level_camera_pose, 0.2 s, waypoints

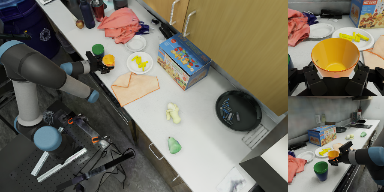R -216 1059 762, 74 46 49, 56 0 -83, 67. Camera 1120, 0 89 45, 100 0 0
R446765441574546549556500417067

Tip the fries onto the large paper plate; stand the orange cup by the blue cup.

R446768441574546549556500417028
